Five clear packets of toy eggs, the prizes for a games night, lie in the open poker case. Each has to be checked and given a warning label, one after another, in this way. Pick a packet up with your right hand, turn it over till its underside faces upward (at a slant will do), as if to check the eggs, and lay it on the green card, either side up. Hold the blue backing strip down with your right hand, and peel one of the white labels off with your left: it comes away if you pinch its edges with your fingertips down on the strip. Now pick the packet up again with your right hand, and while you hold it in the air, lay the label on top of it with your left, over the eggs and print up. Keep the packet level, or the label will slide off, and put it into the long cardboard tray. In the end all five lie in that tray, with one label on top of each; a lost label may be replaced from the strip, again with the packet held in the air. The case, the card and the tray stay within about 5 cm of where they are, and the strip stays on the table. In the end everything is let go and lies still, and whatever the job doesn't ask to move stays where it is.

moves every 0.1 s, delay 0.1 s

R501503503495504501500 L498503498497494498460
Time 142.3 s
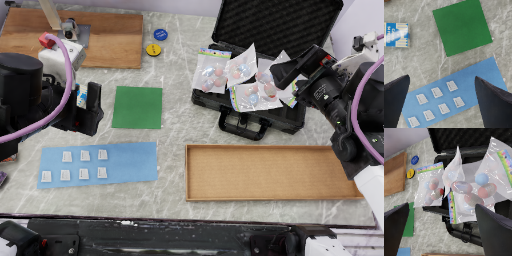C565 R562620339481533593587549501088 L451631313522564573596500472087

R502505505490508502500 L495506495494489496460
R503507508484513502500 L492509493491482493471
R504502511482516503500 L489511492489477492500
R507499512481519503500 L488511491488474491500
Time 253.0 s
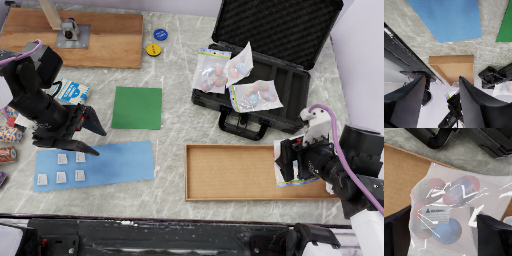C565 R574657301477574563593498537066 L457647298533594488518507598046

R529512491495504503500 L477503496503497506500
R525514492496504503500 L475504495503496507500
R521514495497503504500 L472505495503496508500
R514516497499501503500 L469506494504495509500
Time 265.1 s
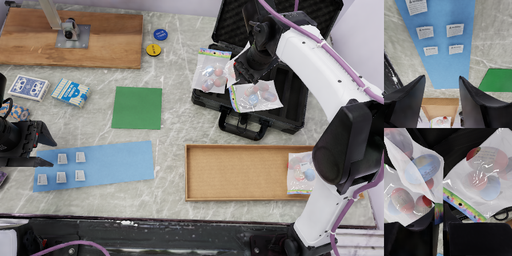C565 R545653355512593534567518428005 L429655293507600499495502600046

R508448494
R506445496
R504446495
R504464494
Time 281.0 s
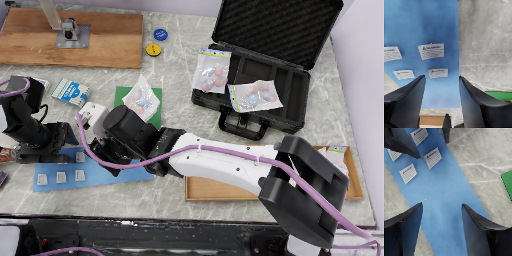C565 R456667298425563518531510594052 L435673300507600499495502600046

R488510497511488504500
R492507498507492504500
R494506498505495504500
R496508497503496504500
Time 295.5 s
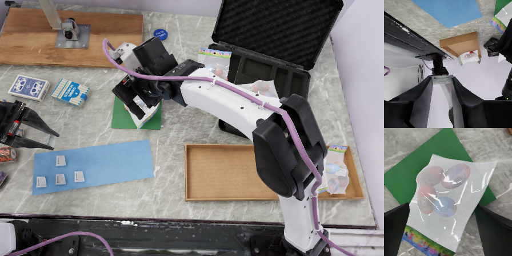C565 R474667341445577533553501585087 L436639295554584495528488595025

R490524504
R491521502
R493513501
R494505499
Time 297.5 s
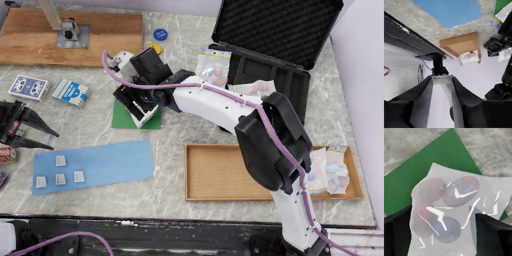C565 R471675342444576534552500585065 L436639295554584495528488595025

R499493503502500502494
R497487504503500503504
R494476506505500505500
R492464507506500507500
R494450506506500507500
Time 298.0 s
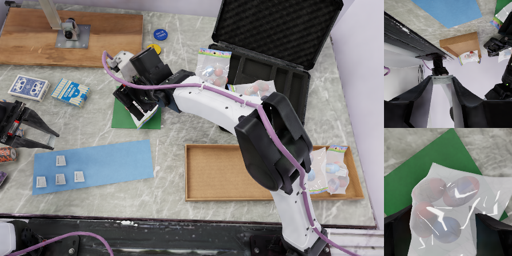C565 R471675342444576534552500585065 L436639295554584495528488595025

R495436503506500506500
R495436503506500506500
R503437491505498506500
R510444479504496505500
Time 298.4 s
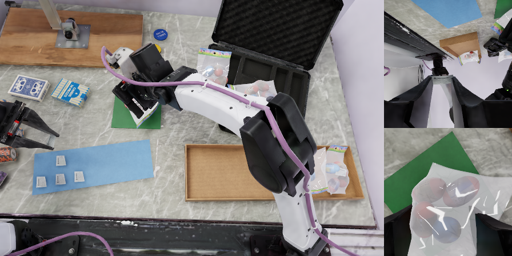C565 R471670342443574535552500585065 L436639295554584495528488595025

R514455474503495503500
R517467465501494502500 L506500501
R517476461501492501500 L512500501499501500500
R516482461500492501500 L514500502
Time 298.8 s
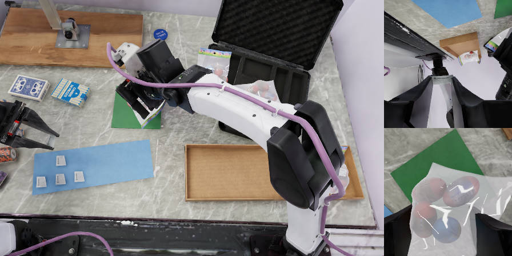C565 R476661336442573535550499586065 L436639295554584494528488595025

R514479461501492502500 L525499504498502500500
R513475462502492504500 L533499507498502499500
R512475466502492504500 L534498508498502499500
R512475465502492505500 L539498510498501499500
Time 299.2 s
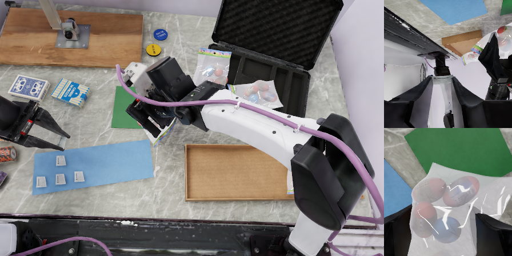C565 R484663324443577529545500589065 L443639295553584489532492594025

R512477465502492505500 L542497513498500498500
R512481465502492504500 L541496514498500498500
R513482463502492504500 L543495515498500497500
R513481462502491504500 L545495515498499497500
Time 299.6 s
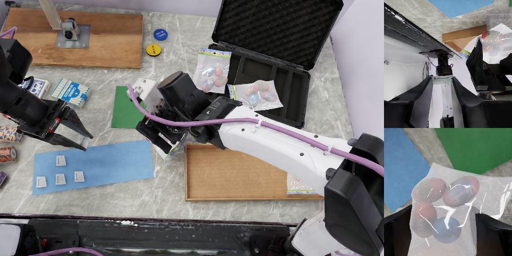C565 R490661313442577526541500591065 L454639296551584483537496593025

R513483465501492504500 L542495513498499497500
R512483467501493503500 L545494512498500496500
R511485469500493503500 L546494513497500496500
R511489471500494502500 L544494513498500496500
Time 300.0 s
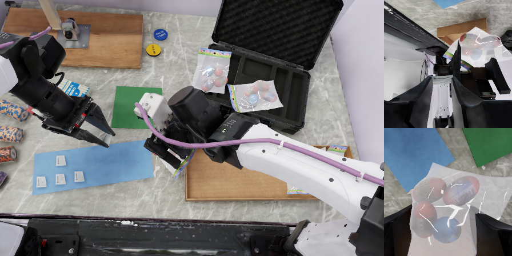C565 R494659304440576523535500594065 L466639298550584479539499592025

R508491478499495501500 L547496510498500496500
R504491486499496501500 L545497508498500496500
R501492491499497501500 L537497506499499496500
R501493492499497501500 L535499504499499496500
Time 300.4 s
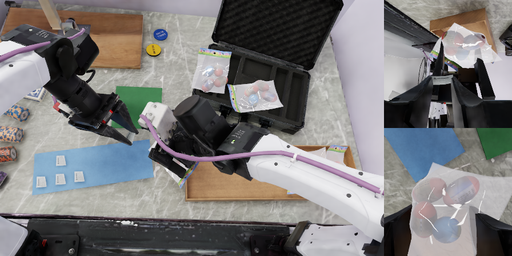C565 R497658299439576522533499594065 L478639300550583475542502591025

R501493492499497501500 L530501501499498496500
R501493492 L530501500500499496500
R500493493 L524500500500499496500
R500494495 L521501500500499496500
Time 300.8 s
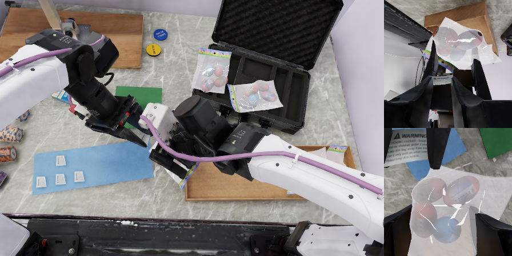C565 R497657298438576521531500595065 L485640300550583474542503591025

R500497497 L518502499500499496500
L518503497500499496500
L517504496500500497500
L515506494499500497500
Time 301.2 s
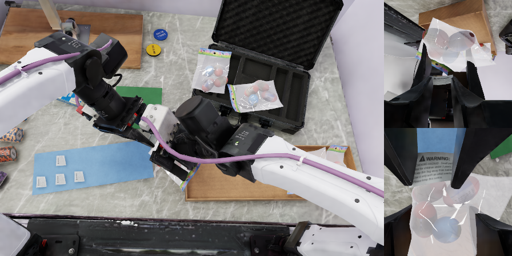C565 R497656297438576519530501595065 L489641300551583476541502591025

L514507493498500497500
L513508492498500498500
L511506493498500498500
L509505494
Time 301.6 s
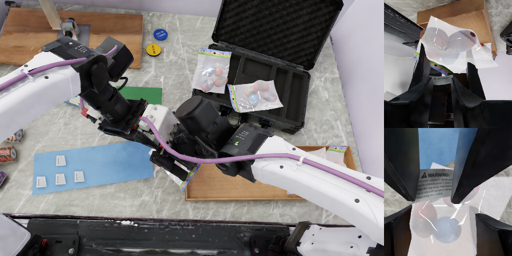C565 R497656297438576519530501595065 L491641299551583475541502591025

L507505495
L506504495498500498500
L505505494498501498500
L505504494498501498500
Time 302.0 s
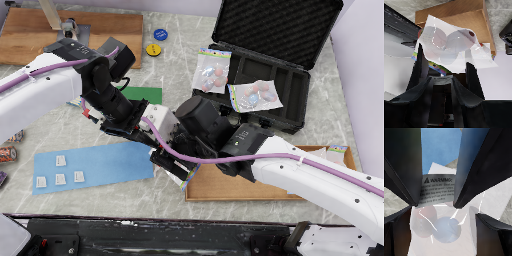C565 R497656297438576519530501595065 L492642299551583476540502592025

L505503494
L504501497
L502500499
hold
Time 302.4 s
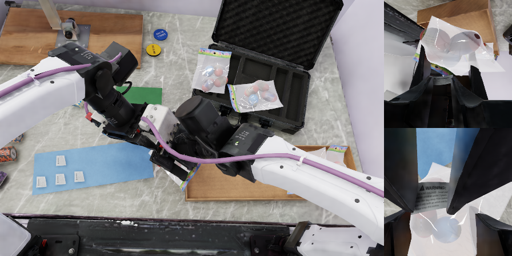C565 R497656297438576519530501595065 L493643298552582474541503591025

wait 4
L503503499
L506505497
L508507497
L509506497
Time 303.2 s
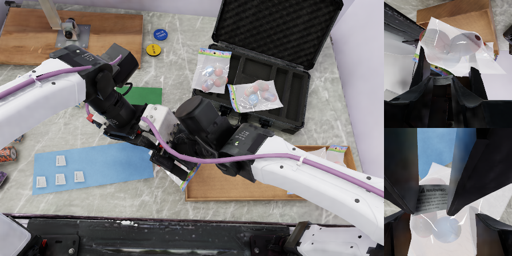C565 R497656297438576519530501595065 L494644297552581474541503591025

L508506498
L507507498
L507507498
L507506498
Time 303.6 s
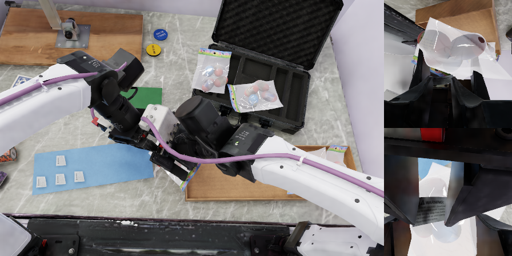C565 R497656297438576519530501595065 L496645296553581474541503591025

L505504500
L502503501
L500503501
L500503501
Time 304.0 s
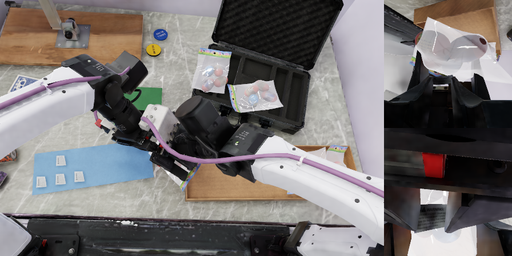C565 R497656297438576519530501595065 L498646296553581474541502591025

L499503500
L499502500
hold
hold
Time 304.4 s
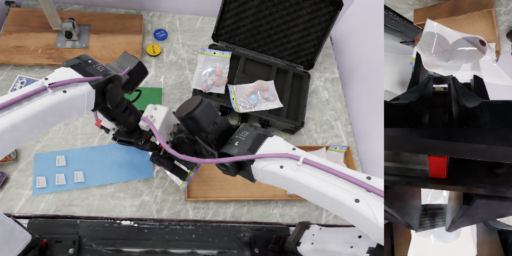C565 R497656297438576519530501595065 L498646296553581474541503591025

hold
L499501501501500501514
L499501501501500501511
L499501500501500500508
hold
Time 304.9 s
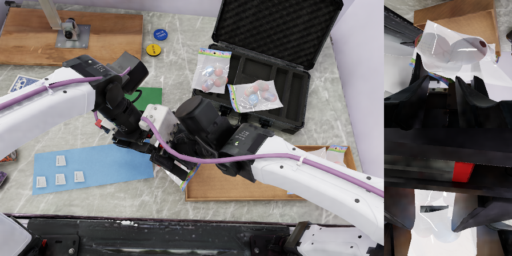C565 R497656297437576519530501595065 L498646296552581474541503591036

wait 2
L495494503
L490489505
L480483510
L471477514
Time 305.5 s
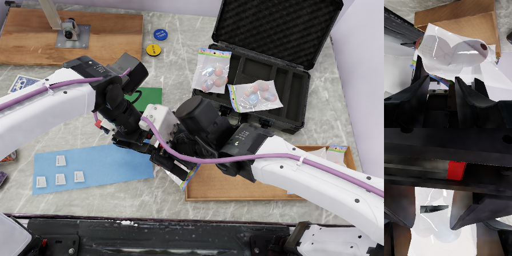C565 R497656297438576519530501595065 L497647296552581474541503591035

R507500500500504500500 L462473517501500500500
R515501500500507500500 L458473515502500500500
R530502499500513500500 L460481506501500502511
R544504498499518500500 L462488499501500504511
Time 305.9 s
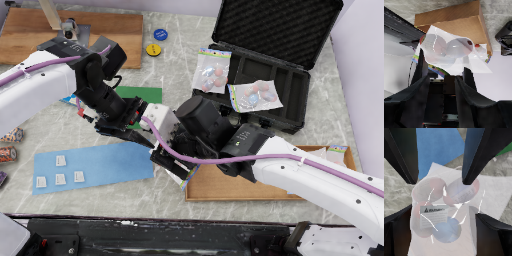C565 R498656297438575521532499595065 L487643302553582476538503593037

R542506497498517500500 L471490495502500504508
R544507499497519499500 L474491493503499505500
R546510498496520498500 L473494492503498506500
R548513496496520497500 L473498491502497506500
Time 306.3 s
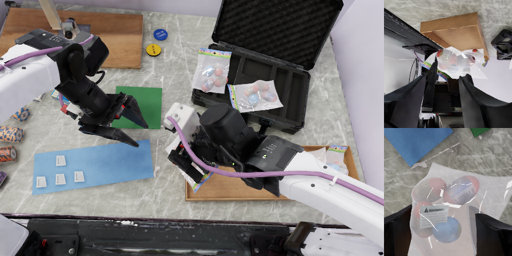C565 R508654297440573532545499589065 L480642302550584478536503593046

R553514495495522497500 L471501491501496507500
R555515493495522497500 L470502491501495507500
R554518492494521496500 L472502491501496507500
R556519491493522496500 L471502491501495507500
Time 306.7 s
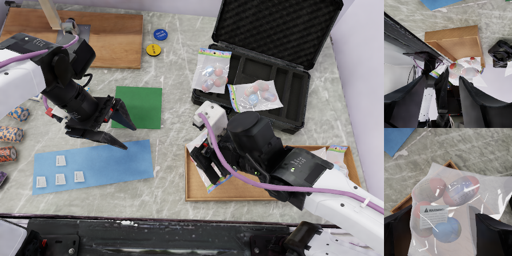C565 R521653298445571543561499579065 L473643301545587481531504595046

R556519491493522495500 L471502491502495507500
R553520490492521495500 L472503491501496507500
R554521489492521495500 L472503492501495507500
R555522488492521496500 L472503493502496508500
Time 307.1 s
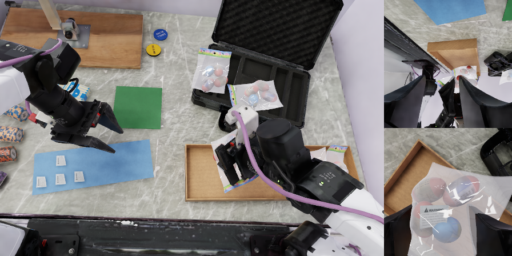C565 R534653299454571554576500565065 L466645300541590485525505597046

R553523487491520496500 L473504492501496507500
R553523486491520496500 L472503492502496508500
R552522485491520496500 L471503492502495508500
R548523485490518497500 L472503492501496508500
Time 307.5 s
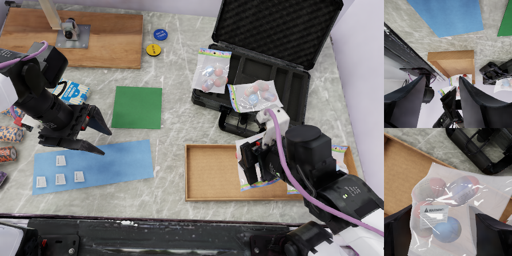C565 R549654300466570562588500548065 L460647298535593488519505598046

R545526483490516497500 L469504491501495508500
R541528483490514497500 L467506491501495509500
R530535483490509498500 L463508489501494510500
R520539483491505499500 L462508489502494511500
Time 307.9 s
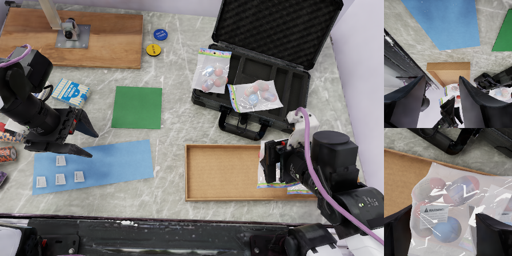C565 R564656299481572567596500528065 L452649297529595491512506599046

R508542485492500499500 L462508490503494511500
R501541489494498500500 L462508490503494511500
R499529494497498501500 L472505494502497509500
R499525497 L474505495502497508500
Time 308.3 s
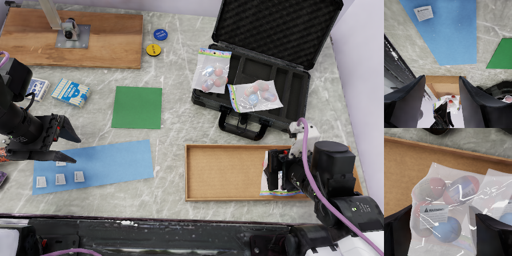C565 R568665296484575564597500524065 L442652294521597494503505600046

R499523498 L476504496502498508500
R499524498 L475505495502497508500
R499521496 L480502496502498506500
R499515497 L482502497503499506500
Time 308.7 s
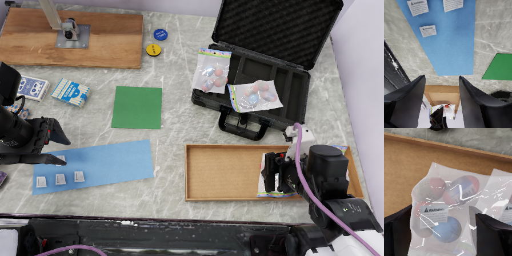C565 R568670296484574565597500524065 L436654293516599495499505600046

R499512497 L484502497502499505500
R499512495497499500500 L484502496502499505500
R499512494496499500500 L484501497502499505500
R500513493496499500500 L484501497502499505500
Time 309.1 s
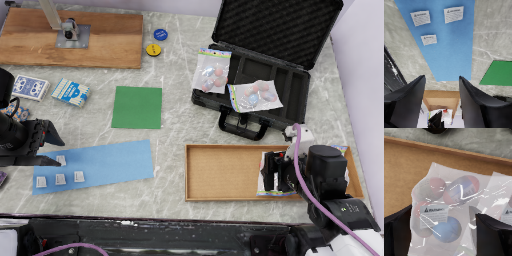C565 R568670297484573566597500524065 L433655293512599497496504600046

R500512493496499500500 L484502497502499505500
R500508495497499500500 L486502497501500504500
R499502498 L489501497501500503500
L492499498501501503500
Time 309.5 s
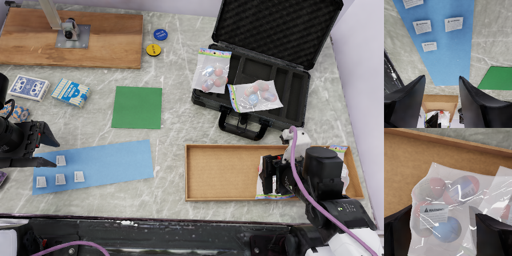C565 R567673295483576563597501525065 L431655292510599498494503600046

L493499498
L494499498
L494499498
L495499498
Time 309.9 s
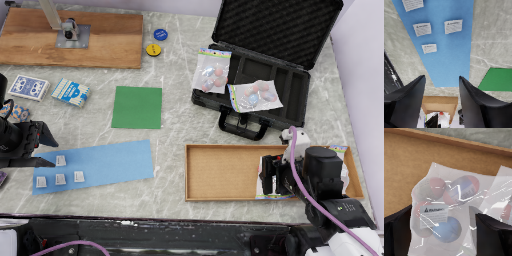C565 R567674295483576563597501525065 L430655292509600498494502600046

L496499498
L498500499
hold
hold
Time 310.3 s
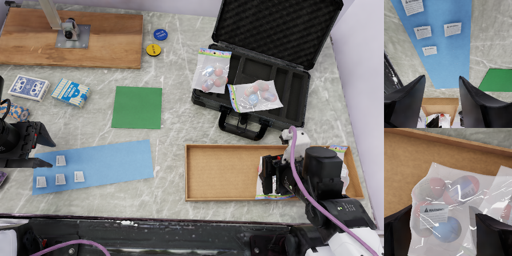C565 R567674295483576563597501525065 L429655292507600499495501600046

hold
R500499501500500500514
R500499501500500500511
R500499501500500500508
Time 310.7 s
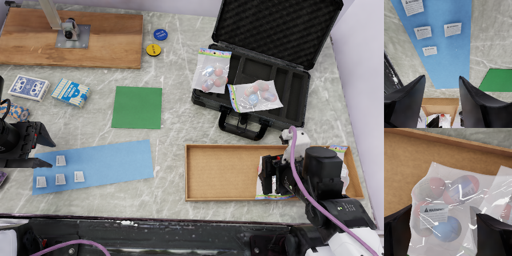C565 R567674295483576563597501525072 L429655292507600499495501600046

hold
hold
hold
R500490501
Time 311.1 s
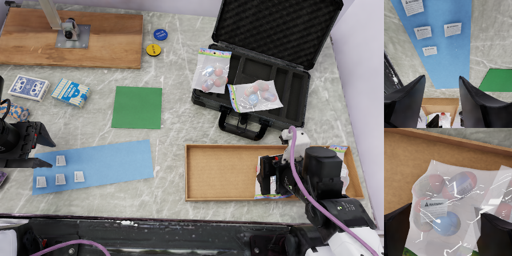C565 R567674295483576562597501525076 L429655292507600499495501600046

R500482501
R500470501
R500465497
R500466497497497498500
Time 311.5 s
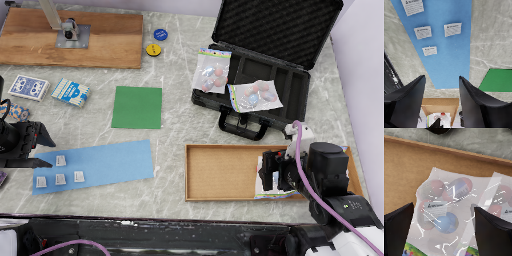C565 R567667297483574565597500525076 L429655292507600499495501600046

R499468497495494496500
R497478503494487492512
R495488508492482488512
R493496512492477485509
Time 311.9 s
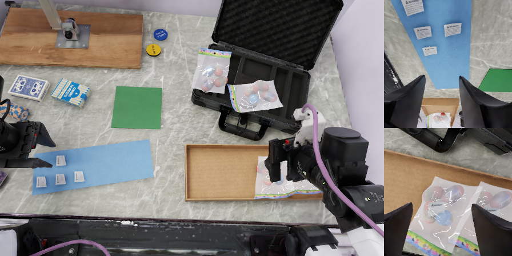C565 R567654301482574565595497530082 L429655292507600499495501600046

R491496514493475484500
R492493517496474484500
R492491519497473485500
R493491520498473485500
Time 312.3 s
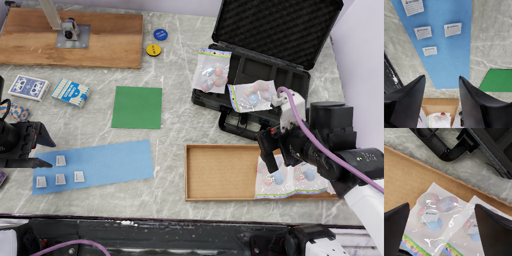C565 R564653307480581554585487552087 L429655292507600499495501600046

R493493519497473484500
R492496518496472484500
R492496517495472484500
R493497518495473483500
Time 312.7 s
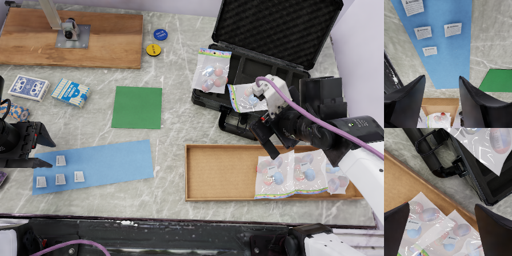C565 R561650316478585548567477571087 L429655292507600499495501600046

R493497517495473483500
R493498516495473483500
R496498516495473482500
R497499516495473482500
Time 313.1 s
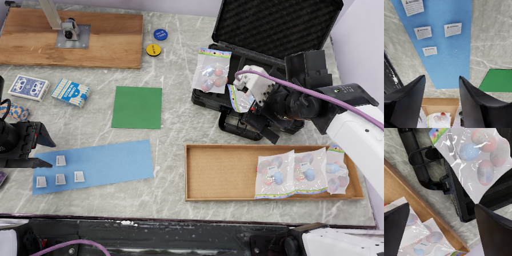C565 R558649326478589541543471585087 L429655292507600499495501600046

R497500515494473481500
R497502515494473481500
R497502514494473481500
R501503505494481485500
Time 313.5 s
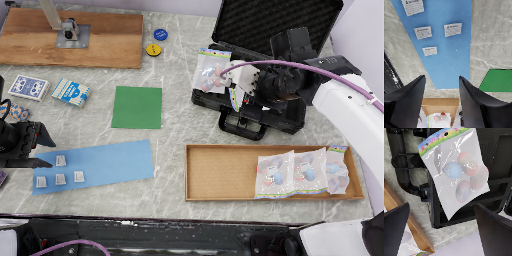C565 R555648335482592535516467593087 L429655292507600499495501600046

R502503503494482486500
R502503502494484487500
R501503504494484487500
R501504499495488489500
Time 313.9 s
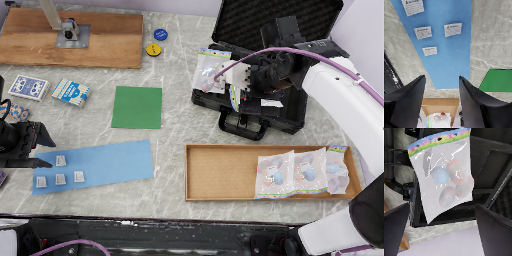C565 R554647340486594531496468595087 L429655292507600499495502600046

R502505496494489490500
R503504495494490491500
R502503497495491491500
R502504497495491491500
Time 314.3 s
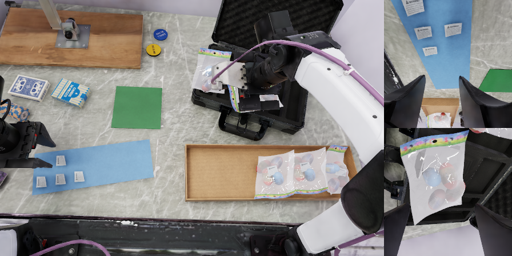C565 R553648343489595529485469594087 L429655292507600499495502600046

R502504496494491491500
R502504497494491491500
R503504495495493492500
R504504490495496493500
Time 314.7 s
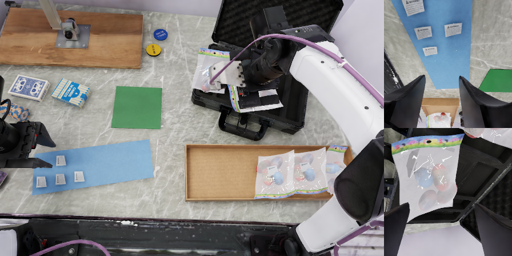C565 R552648346491595528476470592087 L429655292507600499495502600046

R504503487495498495500
R504503487495499495500
R505503488495499496500
R505503488495499496500
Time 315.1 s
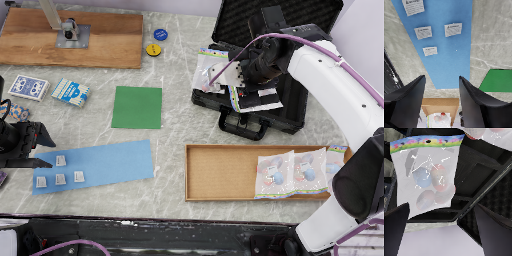C565 R552648347492596528473471592087 L429655292507600499495502600046

R504503489495499497500
R503502492497500497500
R501501495
hold
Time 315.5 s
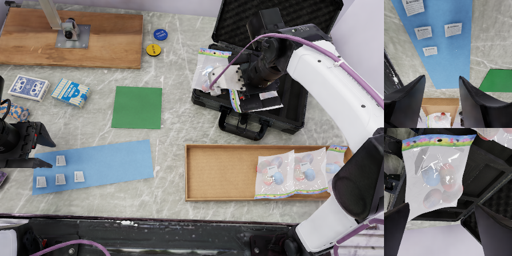C565 R553649344495597524472476593087 L429655292507600499495502600046

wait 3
R504507503500500501500
R507514506
R512524509499500500500
R515533511
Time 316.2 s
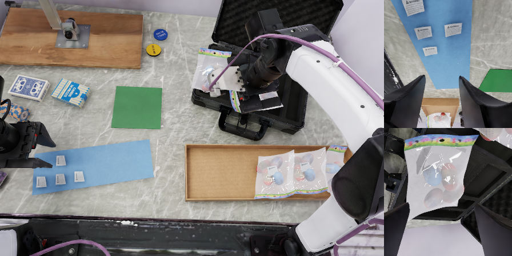C565 R553649344495597524471476593087 L429655292507600499495502600046

R516539513
R514539513
R510533514
R507528513
